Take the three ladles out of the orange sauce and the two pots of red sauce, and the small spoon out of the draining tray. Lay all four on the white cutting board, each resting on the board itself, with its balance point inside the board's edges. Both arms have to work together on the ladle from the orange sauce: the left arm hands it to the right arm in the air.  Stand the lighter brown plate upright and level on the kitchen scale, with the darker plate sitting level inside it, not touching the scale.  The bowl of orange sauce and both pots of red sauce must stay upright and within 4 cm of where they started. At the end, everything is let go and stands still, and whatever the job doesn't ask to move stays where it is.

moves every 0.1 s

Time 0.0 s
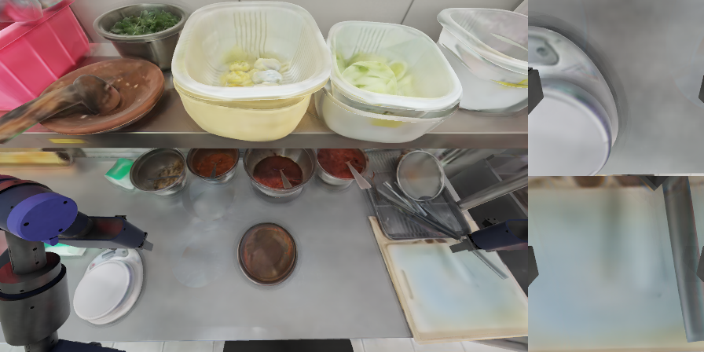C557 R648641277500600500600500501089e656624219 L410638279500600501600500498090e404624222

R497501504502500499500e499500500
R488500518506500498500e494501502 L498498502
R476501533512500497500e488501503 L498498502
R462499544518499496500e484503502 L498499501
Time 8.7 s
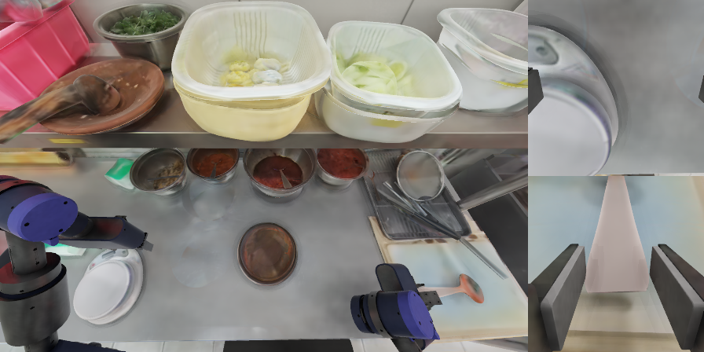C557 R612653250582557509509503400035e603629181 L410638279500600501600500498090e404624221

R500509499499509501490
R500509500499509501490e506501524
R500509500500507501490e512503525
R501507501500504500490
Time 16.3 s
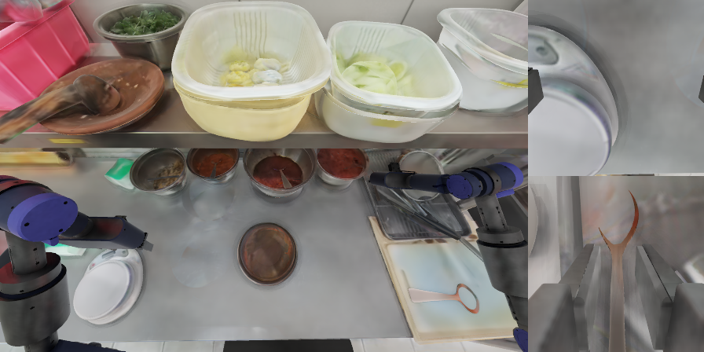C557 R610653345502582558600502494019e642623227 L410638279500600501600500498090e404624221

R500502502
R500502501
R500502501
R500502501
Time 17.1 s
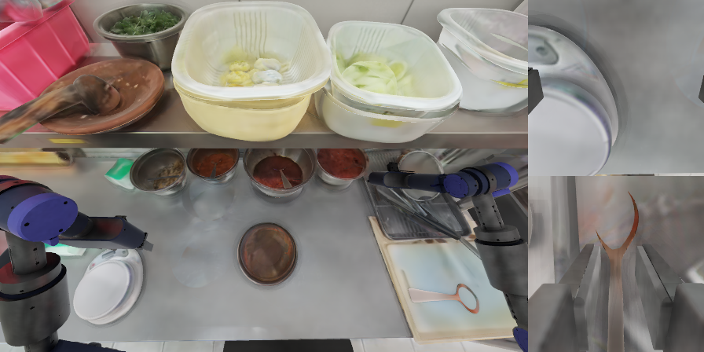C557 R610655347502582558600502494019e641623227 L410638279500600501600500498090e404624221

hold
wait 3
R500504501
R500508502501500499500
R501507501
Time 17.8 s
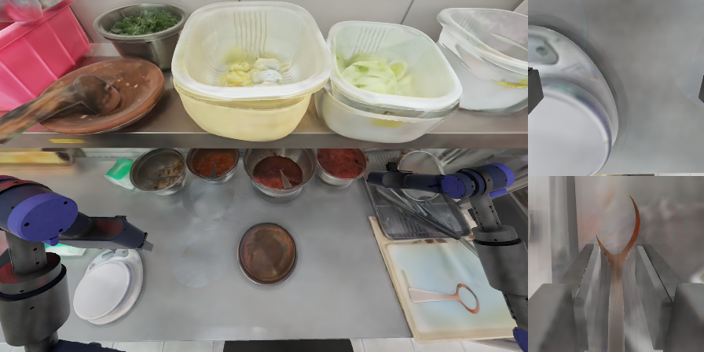C557 R610656348502581559600501495019e642623227 L410638279500600501600500498090e404624221

R501505500
R500504500
R500503500
R500502500
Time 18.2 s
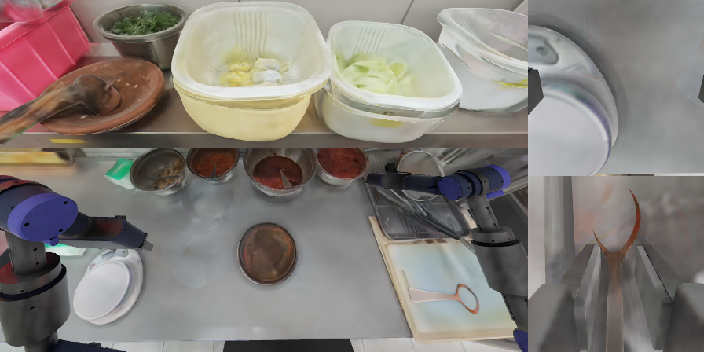C557 R610657348502581559600501495019e642623226 L410638279500600501600500498090e404624221

hold
R500501499500500500481
R500500500500500500481
R500500500500500500491
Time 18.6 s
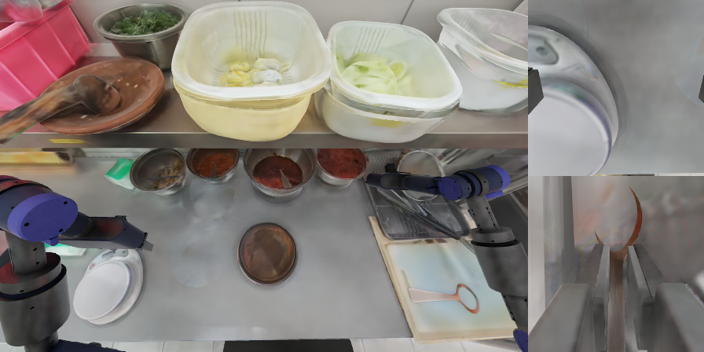C557 R610658348502581559600501495009e642623226 L410638279500600501600500498090e404624221

R500500500500500500491
R500500500500500500491
R500495500502500500491
R500490500504500500491
R500488499505500499491
R500488498505500499491
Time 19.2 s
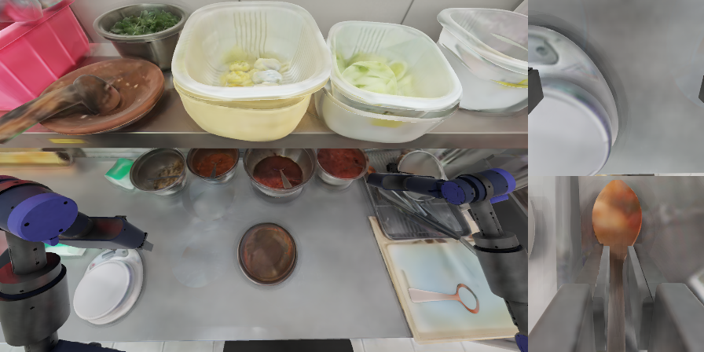C557 R610654347503577563600501495009e642624224 L410638279500600501600500498090e404624221

R500489498505500500491
R501489498506500500491
R501488498506501499491
R500489497505502499491
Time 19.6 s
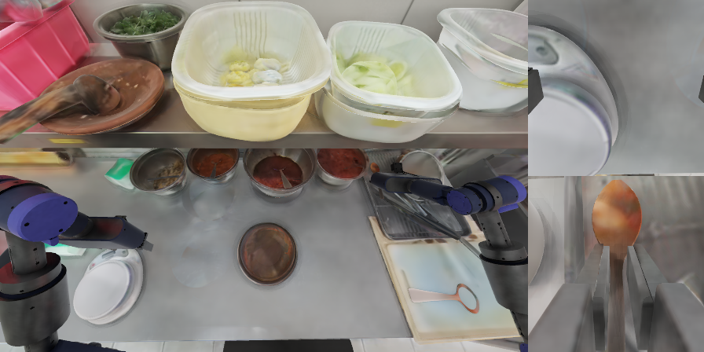C557 R610648347504572570600500494009e643626221 L410638279500600501600500498090e404624221

R500488496503506500491
R501489495501509501491
R501489494500511501491
R501488494499512501491
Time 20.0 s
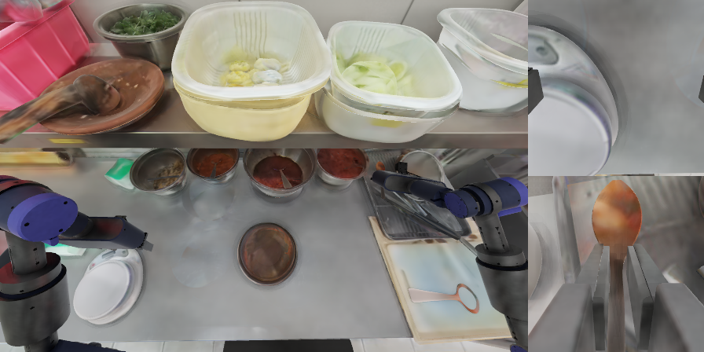C557 R611645345512571570598501481009e639626220 L410638279500600501600500498090e404624221

R501487495499512501491
R501487495499512502491
R501488494499512502491
R501488494499513501491
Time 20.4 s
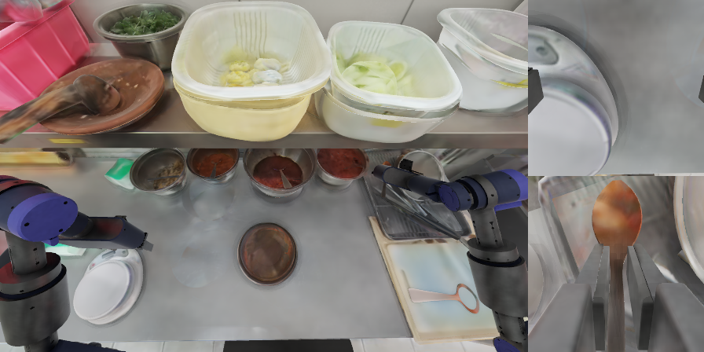C557 R612639342525572565592503461009e630624224 L410638279500600501600500498090e404624221

R500492497500507500491
R499497500
hold
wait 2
R503504489499504501491e498502495
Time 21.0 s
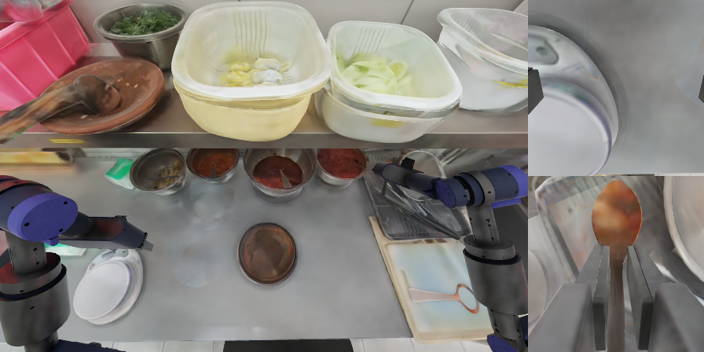C557 R612637341528572563590504456009e626624223 L410638279500600501600500498090e404624221

R513512458497515501491e493508481
R523518422495527502491e489515465
R528519396495535503491e486517453
R526514389497538503491e486515449
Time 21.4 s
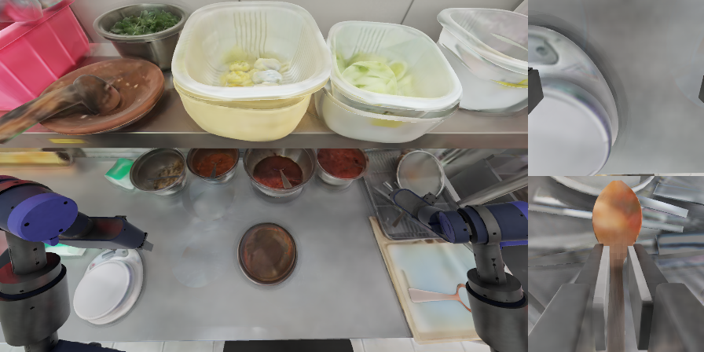C557 R623644306548577542562504422009e623629211 L410638279500600501600500498090e404624221

R522509400498534502491e488511456
R513503434499522501491e493506471
R504501474500508501491e497502488
R500501496
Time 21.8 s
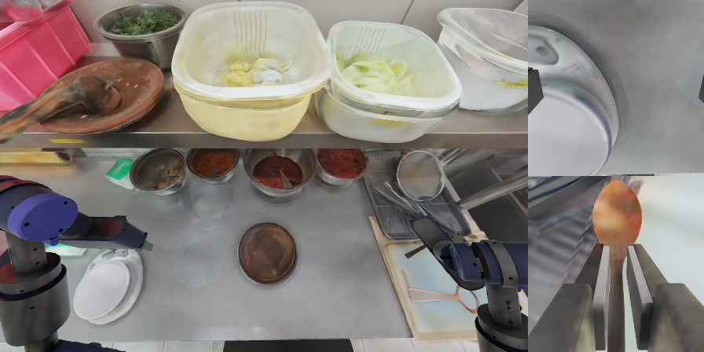C557 R627645283556578527539504408009e620631199 L410638279500600501600500498090e404624221

hold
hold
hold
R500505499499506500491
R500511499499512501491
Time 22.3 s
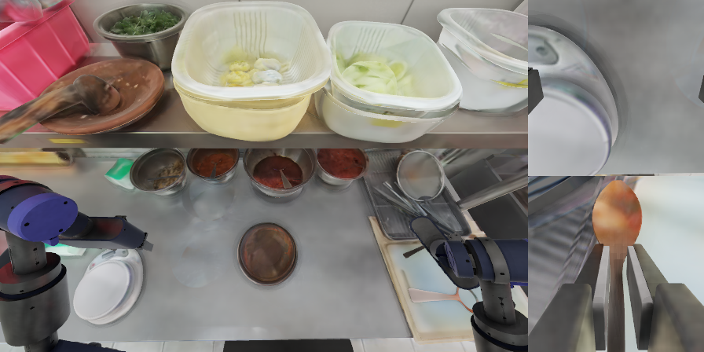C557 R627647282557578524534504406009e618631200 L410638279500600501600500498090e404624221

R500513500499513501491
R500513500499512501491
R499513500499512502491
R499513499498513502491
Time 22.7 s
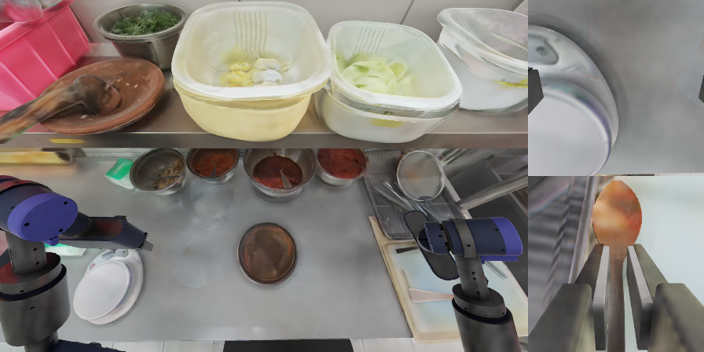C557 R627653282559580511515503401009e613629203 L410638279500600501600500498090e404624221

R500513499498513501491e498495515
R500513499499513501491e500496515
R500509500499507501491
R500506501
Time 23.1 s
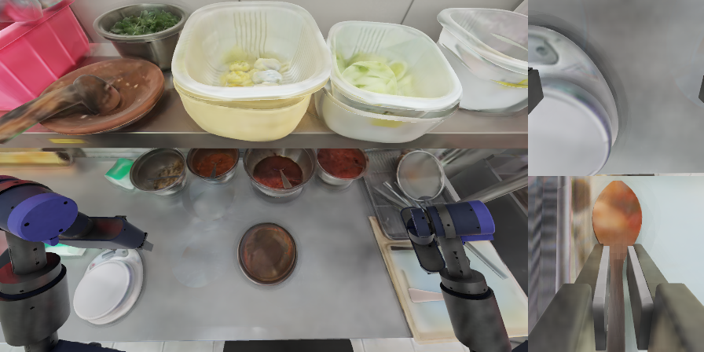C557 R628658281559581501500502400009e612627208 L410638279500600501600500498090e404624221

R500503500500499500520
R500500500500500500520
R500500500500500500509
hold
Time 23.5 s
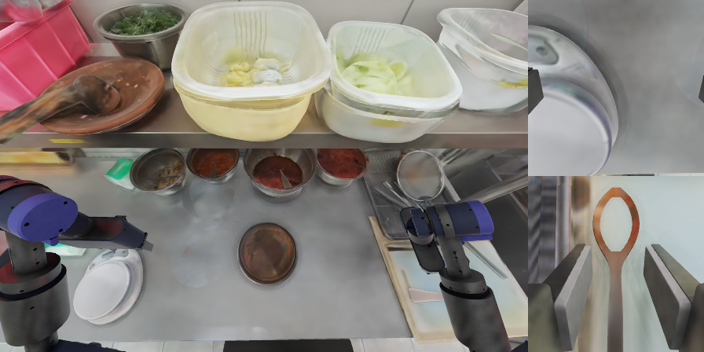C557 R628658282559581501500501400028e612627207 L410638279500600501600500498090e404624221

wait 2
R500494500500499499505
R500489500500497499505
R500487501501493499500
R500487501502489499500e515505496
